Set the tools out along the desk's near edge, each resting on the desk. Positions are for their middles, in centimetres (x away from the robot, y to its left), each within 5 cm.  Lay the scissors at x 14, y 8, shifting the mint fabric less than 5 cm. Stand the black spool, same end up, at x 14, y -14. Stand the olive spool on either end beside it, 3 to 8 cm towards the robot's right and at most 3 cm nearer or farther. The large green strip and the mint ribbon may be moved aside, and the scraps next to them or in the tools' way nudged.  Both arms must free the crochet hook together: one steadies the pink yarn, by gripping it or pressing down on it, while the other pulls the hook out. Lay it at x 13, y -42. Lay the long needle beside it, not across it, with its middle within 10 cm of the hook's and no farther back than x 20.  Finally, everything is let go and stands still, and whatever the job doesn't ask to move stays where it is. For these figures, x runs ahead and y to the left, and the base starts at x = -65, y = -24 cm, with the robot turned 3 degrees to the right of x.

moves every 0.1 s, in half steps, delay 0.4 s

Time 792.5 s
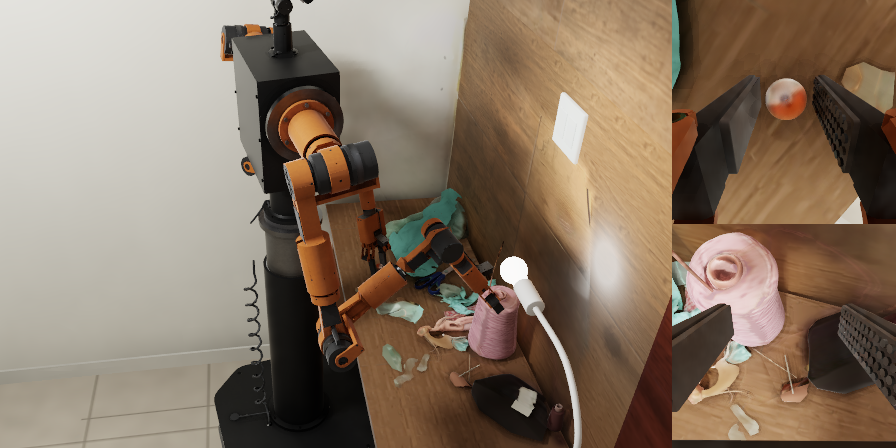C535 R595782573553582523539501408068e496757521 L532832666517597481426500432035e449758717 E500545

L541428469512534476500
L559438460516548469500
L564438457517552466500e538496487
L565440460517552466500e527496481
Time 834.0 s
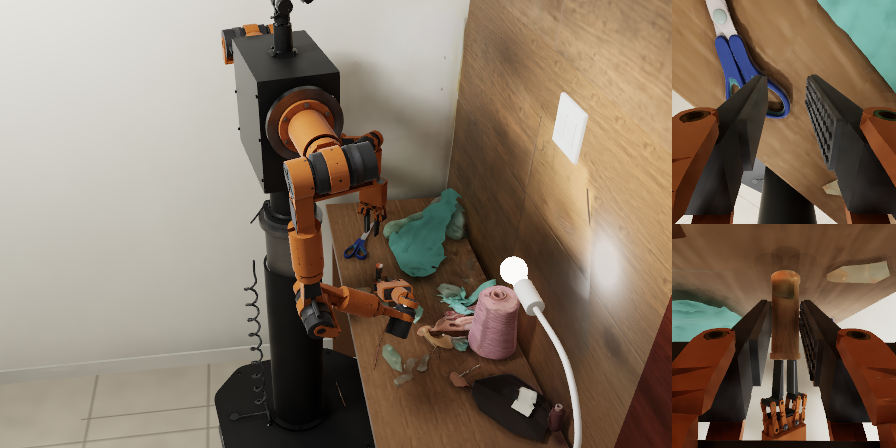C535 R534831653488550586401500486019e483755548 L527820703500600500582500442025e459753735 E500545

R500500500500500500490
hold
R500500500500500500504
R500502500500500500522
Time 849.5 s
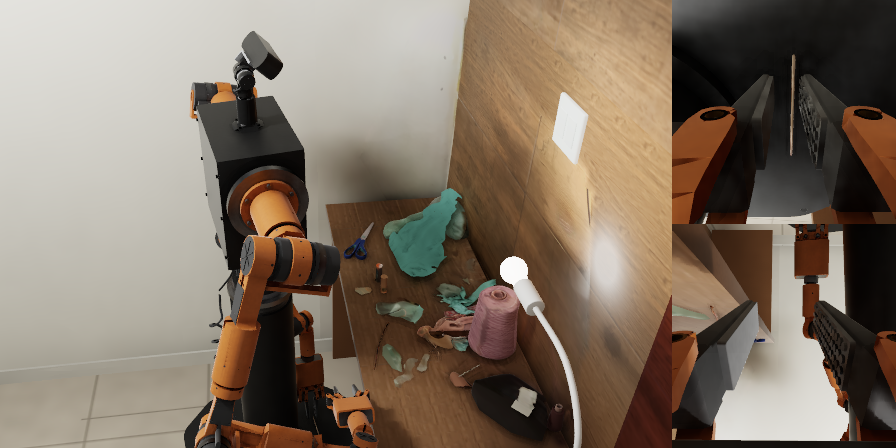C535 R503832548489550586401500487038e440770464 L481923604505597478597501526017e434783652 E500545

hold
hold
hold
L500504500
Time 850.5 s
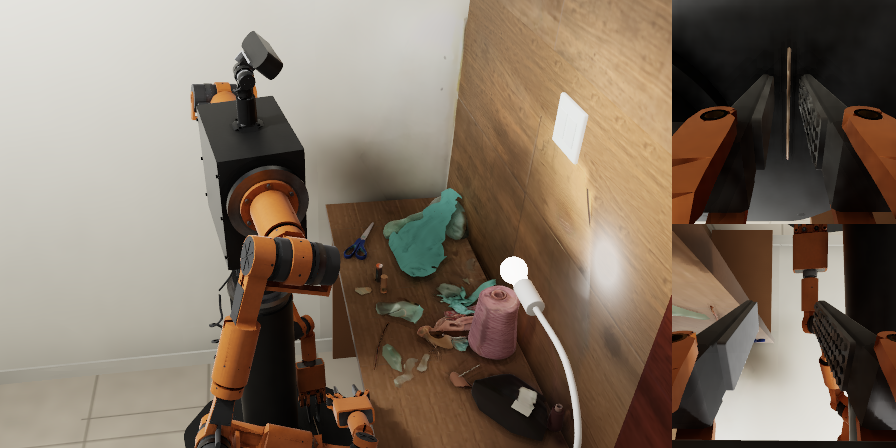C535 R503832548489550586401500487038e440770464 L482926603505597477596501527017e441782650 E500545

L502504501
hold
hold
hold
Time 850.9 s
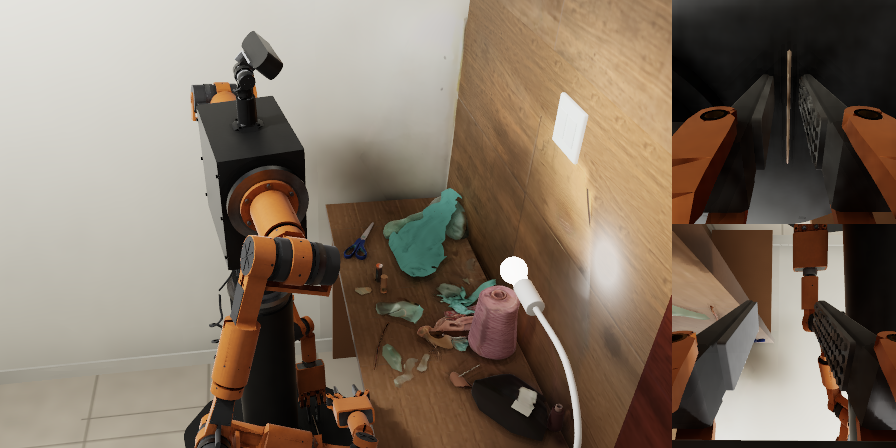C535 R503832548489550586401500487038e440770464 L482927603505597477596501527017e444781649 E500545

L499498502
L499496502
hold
L498502499
hold
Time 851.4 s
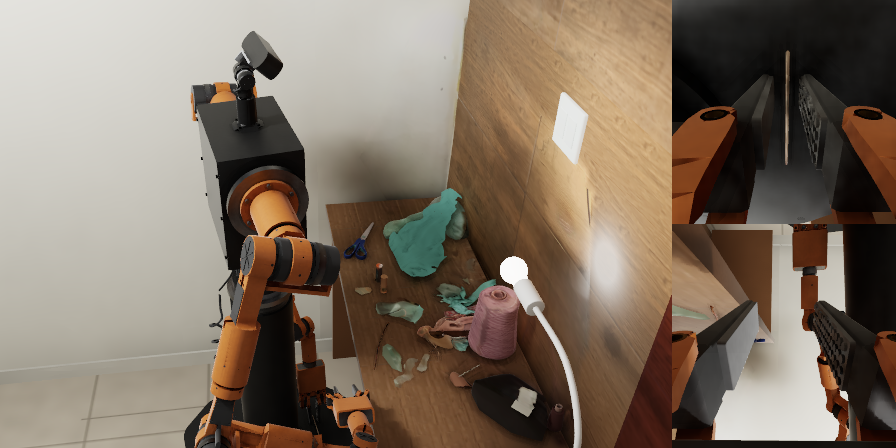C535 R503832548489550586401500487038e440770464 L482927603506597477596501527017e445781649 E500545

hold
hold
hold
hold
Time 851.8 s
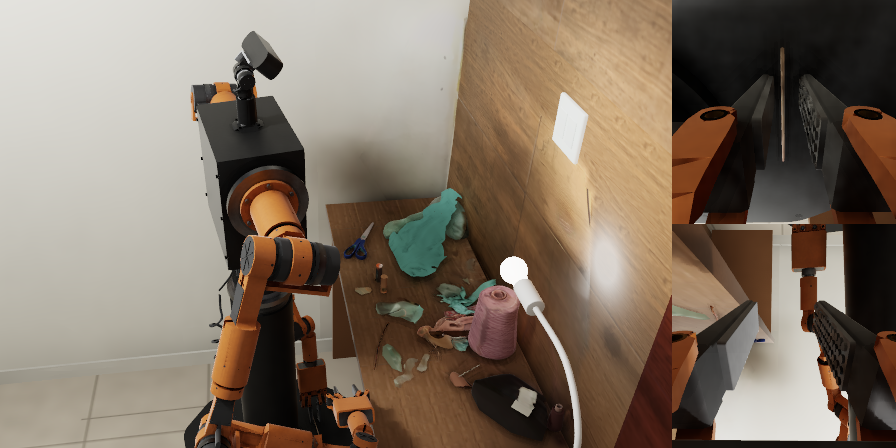C535 R503832548489550586401500487038e440770464 L482927603506597477596501527017e443781649 E500545

L500504500
L500506500
hold
L500500500500500500500 B500500500
B500500500
hold
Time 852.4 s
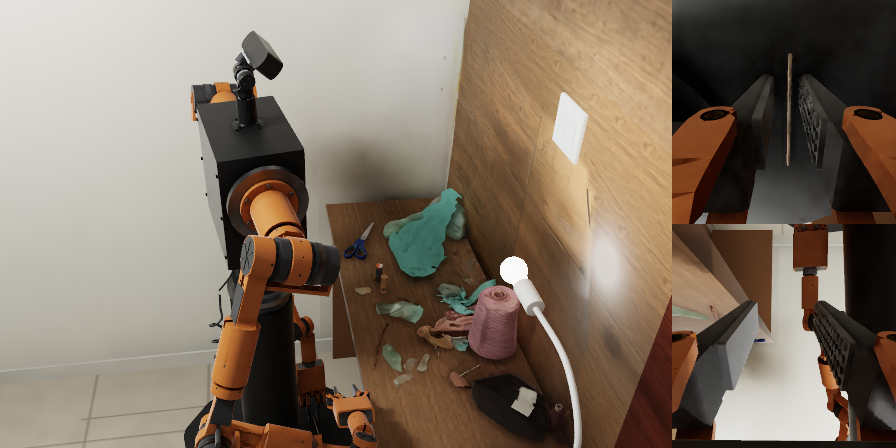C535 R503832548489550586401500487038e440770464 L482927603506597477596501527017e444781649 E500545

hold
hold
L500500500500500500489
L500500500500500500489
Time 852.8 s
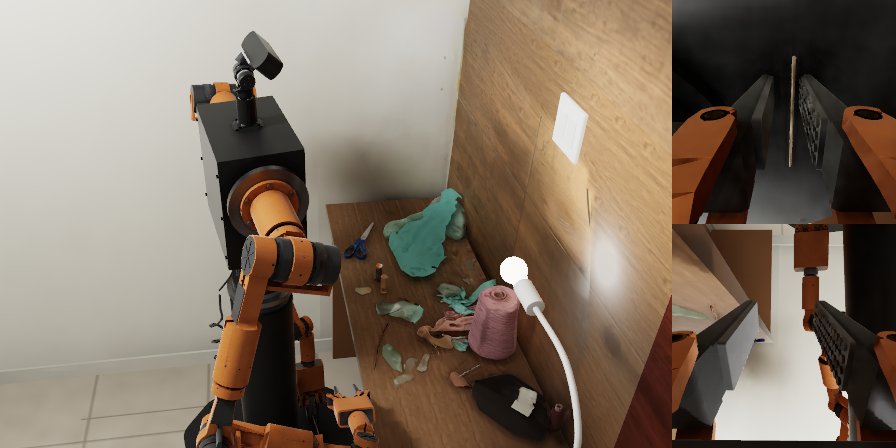C535 R504832548488550586401500486038e440770464 L481927604505597477596501528017e443781649 E500545

L500502500500500500495
hold
hold
hold
hold
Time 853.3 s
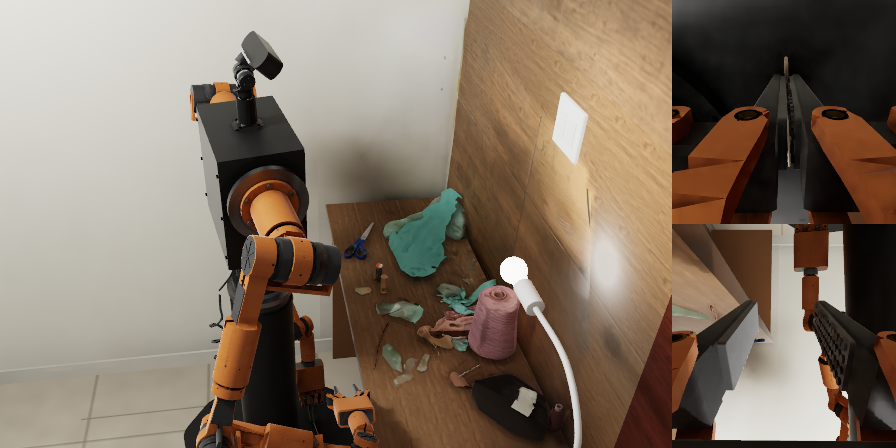C535 R504832548488550586401500486038e440770464 L481927604505597477596501528002e443781649 E500545

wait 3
L499500502
L499498504
L497496510501496498500
L495494515501494498500
L490498524
L490500530
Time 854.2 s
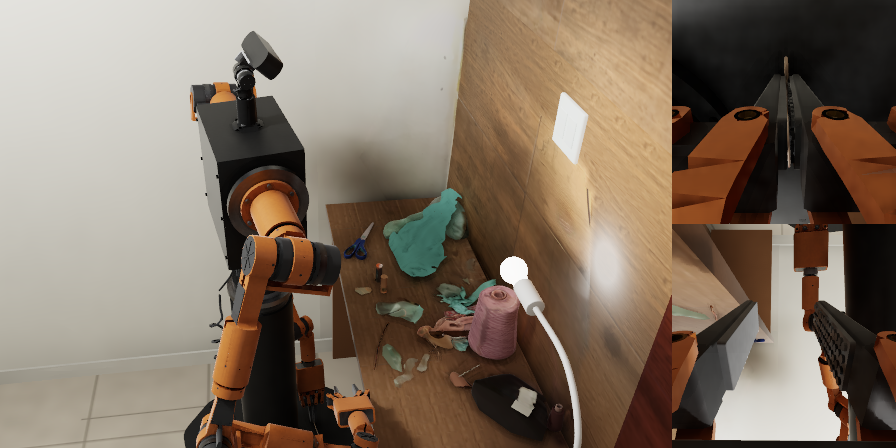C535 R504832548488550586401500486038e440770464 L481927604505597477596501528002e442781650 E500545

L487500534
L486500536
L488502538
L488502536
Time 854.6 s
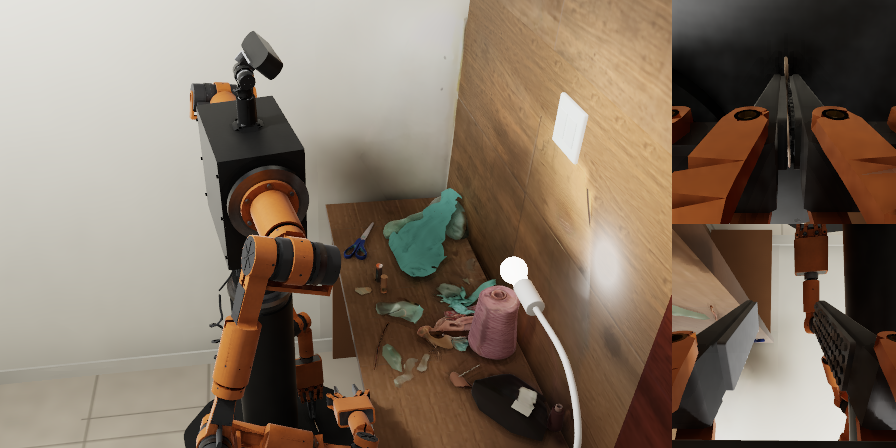C535 R504832548488550586401500486038e440770464 L480926608507597478595500530002e435783653 E500545

L488502536
L488502536
L488500536
L488500536
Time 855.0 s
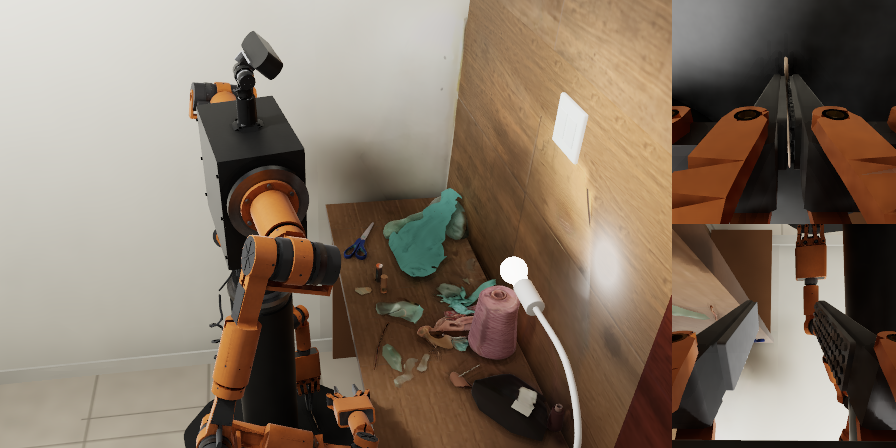C535 R504832548488550586401500486038e440770464 L478926616507597478595500530002e430785659 E500545

L490502532
L490502530
L493500521
L494500513
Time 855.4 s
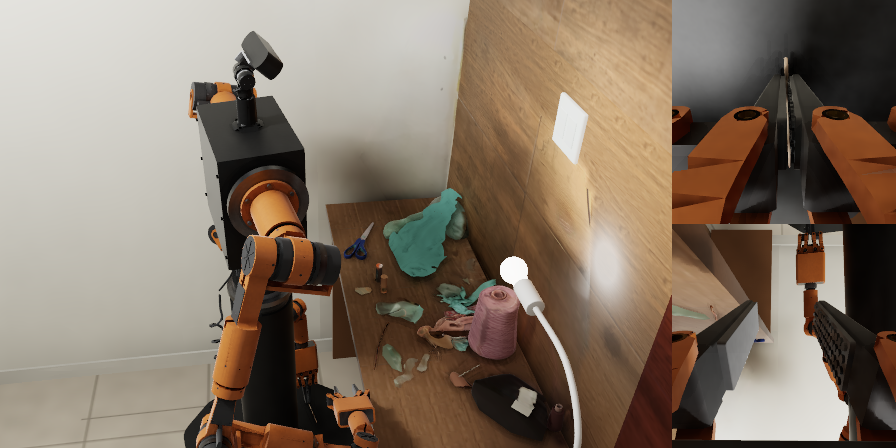C535 R504832548488550586401500486038e440770464 L476926624507597478595500530002e426785665 E500545

L496500505
hold
hold
hold
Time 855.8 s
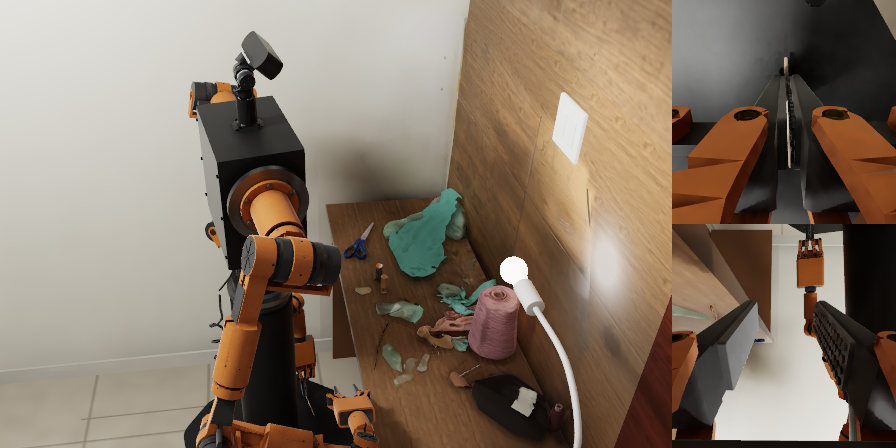C535 R504832548488550586401500486038e440770464 L474927629507597478595500530002e424786669 E500545

hold
L500504500
L500506500
hold
L500504500
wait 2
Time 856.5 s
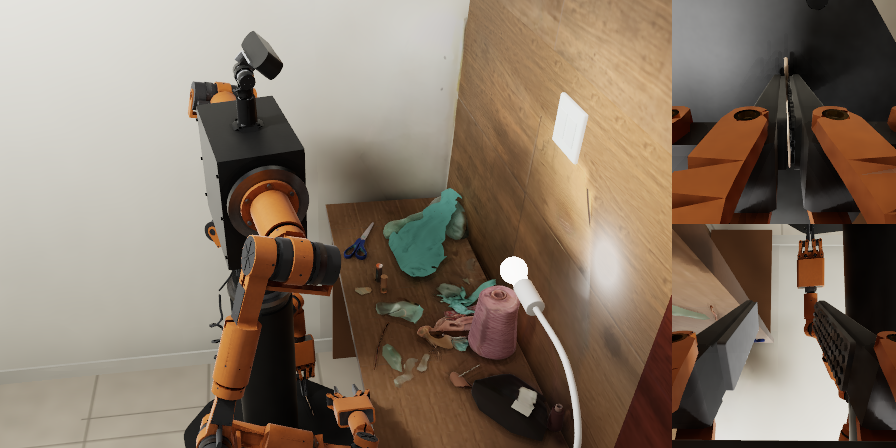C535 R504832548488550586401500486038e440770464 L473927630506597478595501530002e423786670 E500545

hold
hold
L502500501500498500510
L500500500500498500510
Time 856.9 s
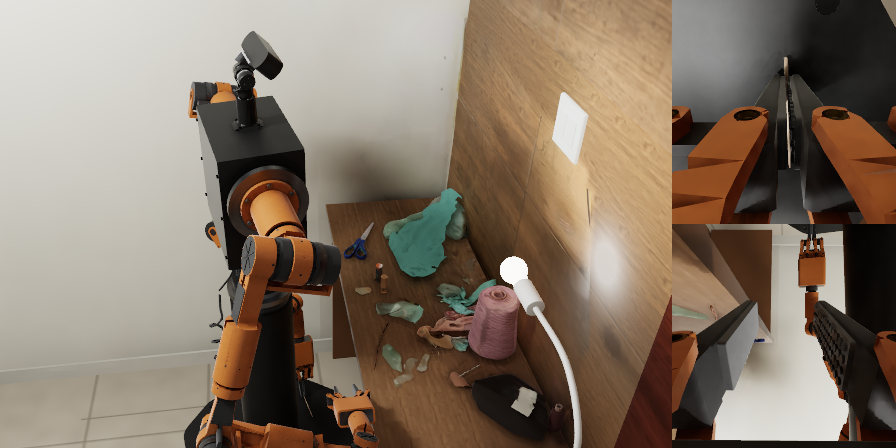C535 R504832548488550586401500486038e440770464 L472927630506597478595501530002e424786669 E500545

L501500498500500500508
hold
hold
hold
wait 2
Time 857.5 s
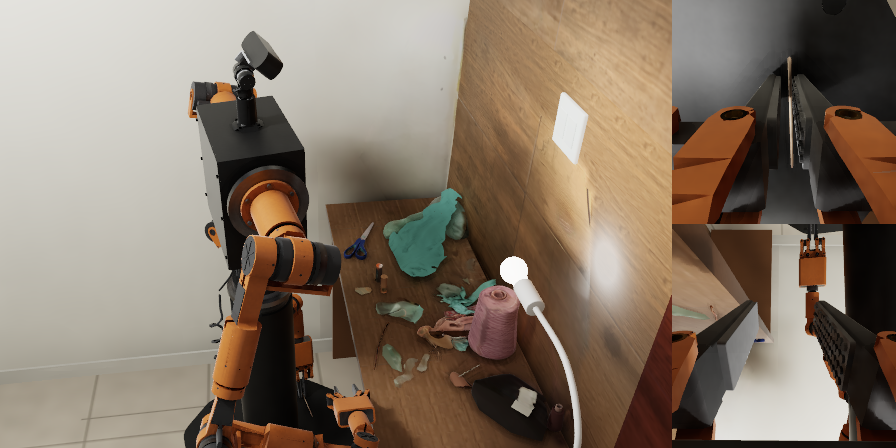C535 R504832549488550586401500486038e441770464 L472927629505597478595502531008e423786669 E500545

hold
L503498497503500499500
L505496491506500500500
L506496487508502502500
L506498483510502503500
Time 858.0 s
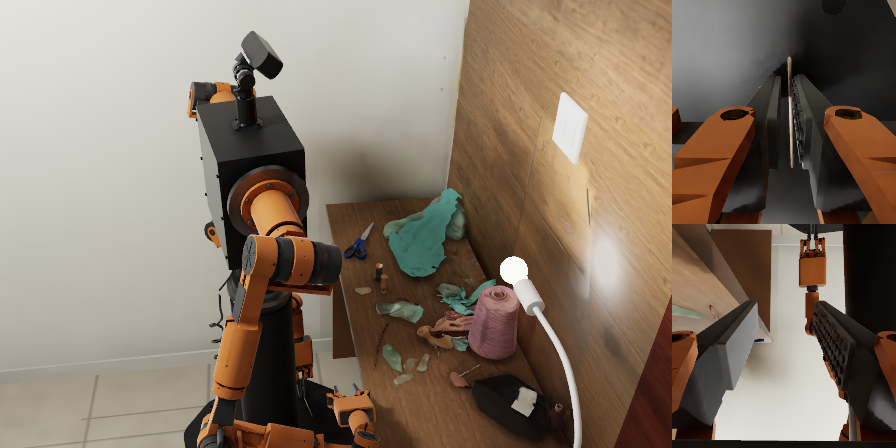C535 R504832549488550586401500486038e441770464 L471927630505597478595502531008e423786669 E500545

L507500479513500504500
L509500478515500505500
L512500477515500505500
L509502478513500504500
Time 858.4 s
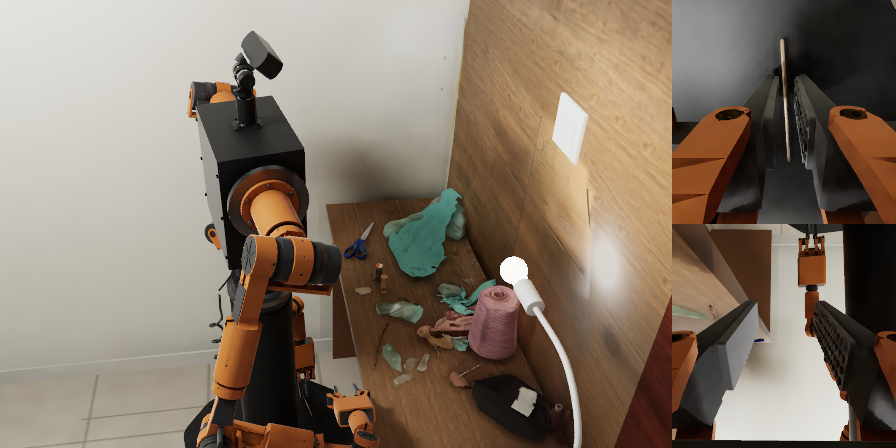C535 R504832549488550586401500486038e441770464 L473926627505598483595500530010e424785665 E500545

L509502478514502502500
L507502485510502501500
L508500490
L506500496
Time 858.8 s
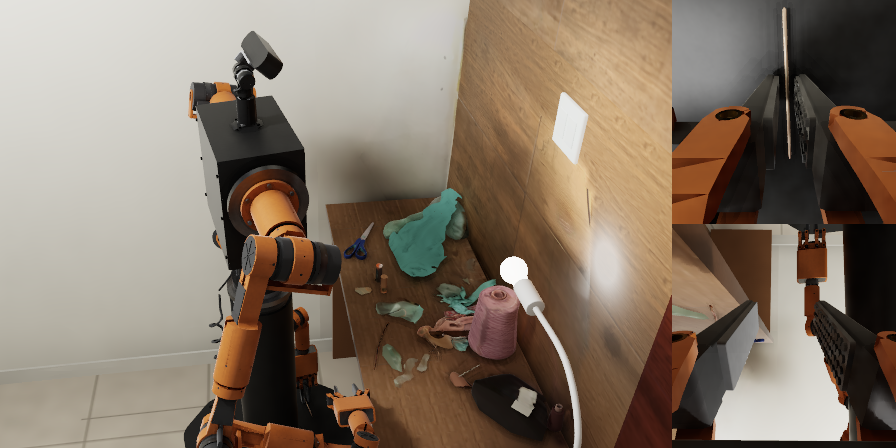C535 R504832549488550586401500486038e441770464 L474927623501600494595501531010e431784655 E500545

Le504496487
Le501498490
hold
hold
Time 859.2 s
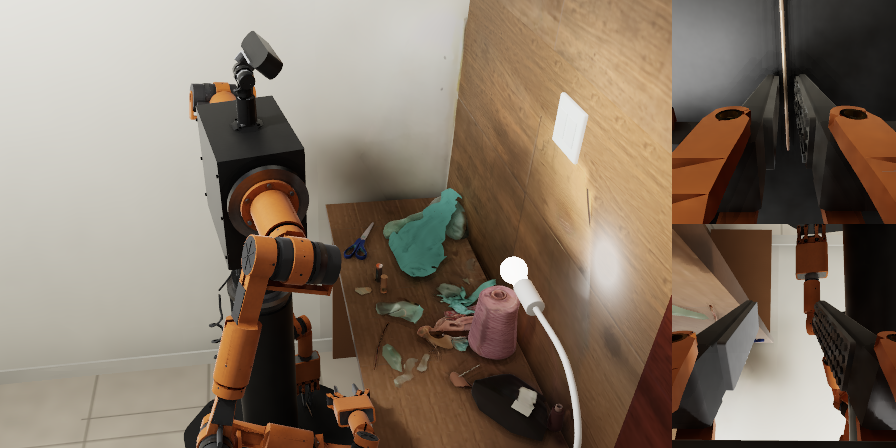C535 R504832549488550586401500486038e441770464 L475927621500600500595500531010e438782649 E500545

hold
hold
hold
L499500504502498501500
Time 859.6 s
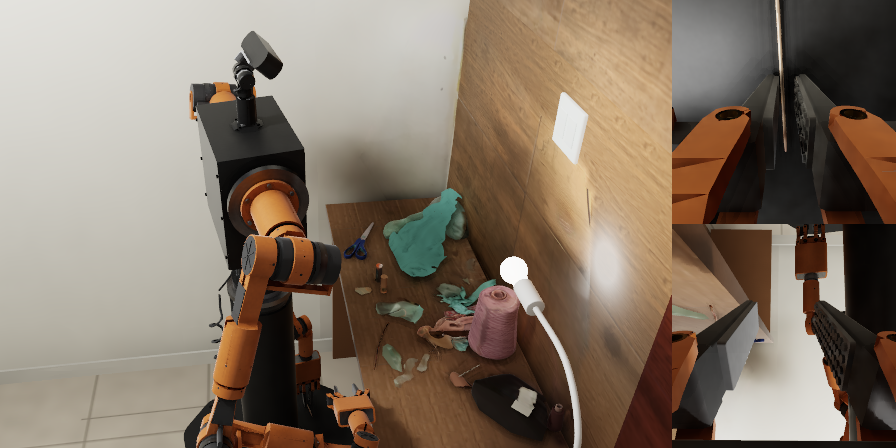C535 R504832549488550586401500486038e441770464 L476927621500600500595500530010e438782648 E500545

L495500509
L496500505499498502500
L495502503
L494502506500496500500
L494500506
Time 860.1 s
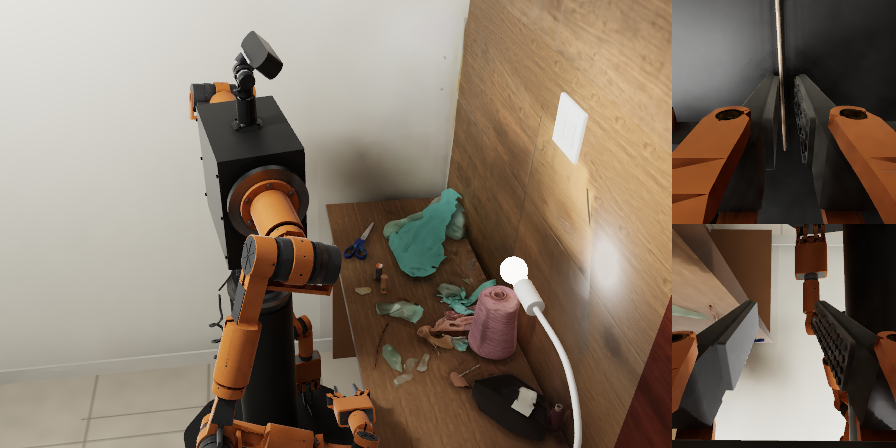C535 R504832549488550586401500486038e441770464 L476927621500600500595500531010e438782648 E500545

L497502503
L500504500e506496487
L500504500e505496485
hold
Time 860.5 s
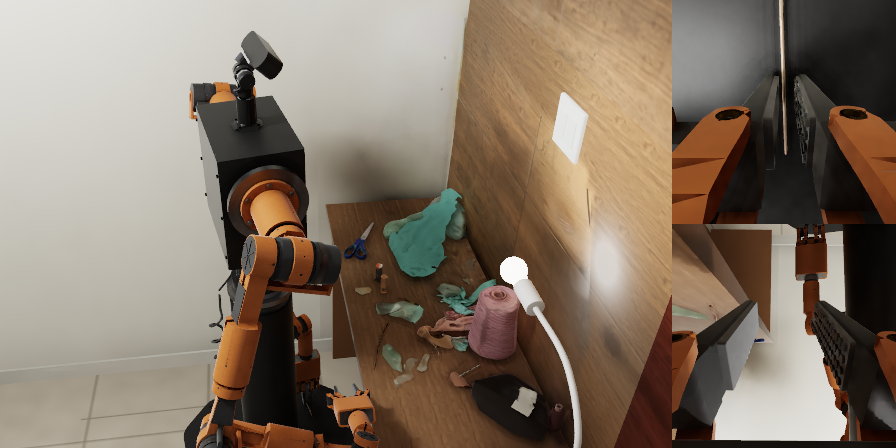C535 R504832549488550586401500486038e441770464 L475927622500600500594500533010e436782649 E500545

hold
hold
hold
hold
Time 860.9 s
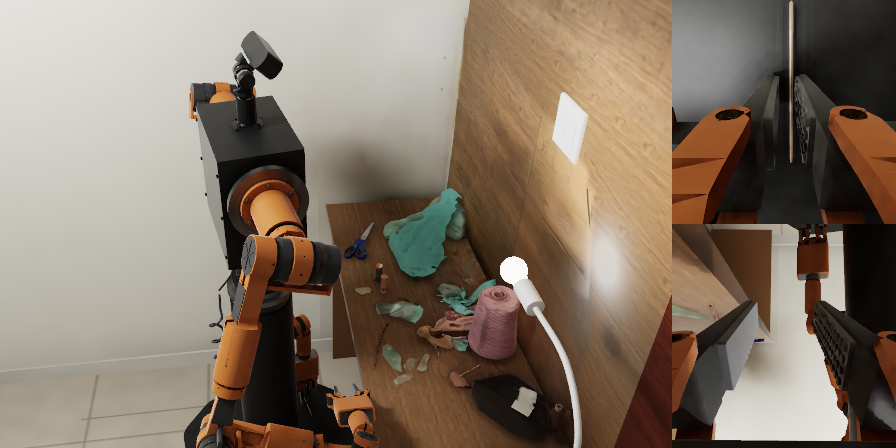C535 R504832549488550586401500486038e441770464 L474928623499600500594501534010e436782647 E500545

L502502501
hold
L502502501
L502504501
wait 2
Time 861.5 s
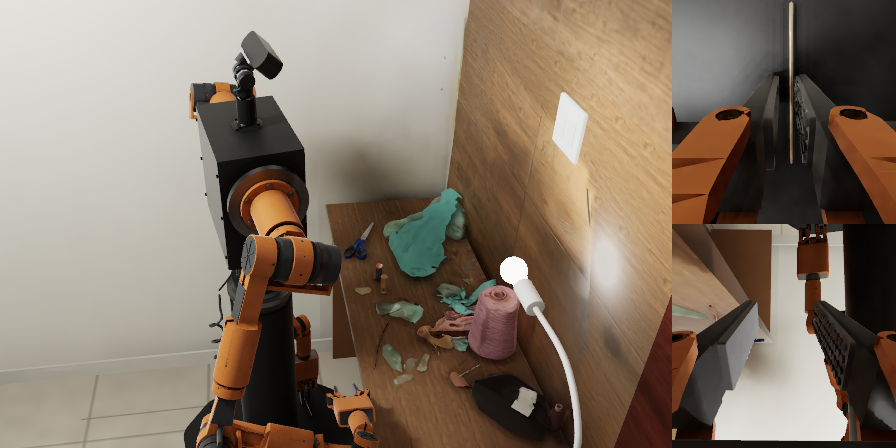C535 R504832549488550586401500486038e441770464 L474928623499600500594501533010e436782647 E500545

hold
hold
L501500498500500500495
L501500498500500500495
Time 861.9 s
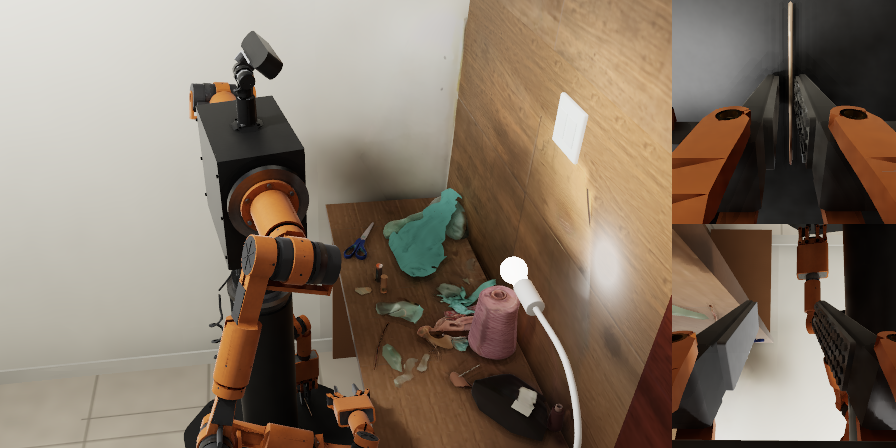C535 R504832549488550586401500486038e441770464 L474928623499600501594501533010e437782647 E500545

hold
hold
hold
hold
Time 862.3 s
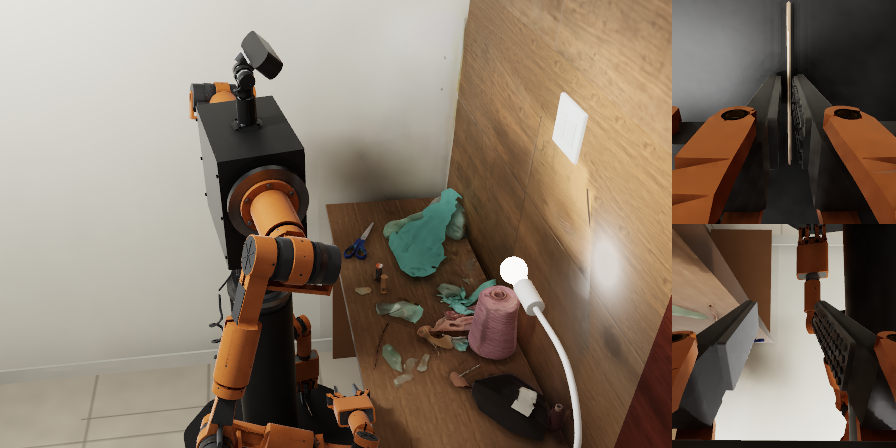C535 R504832549488550586401500486038e441770464 L474928623499600501594501533005e437782647 E500545

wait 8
L499498502
L499496502
L502490501
L501484503
L501478504
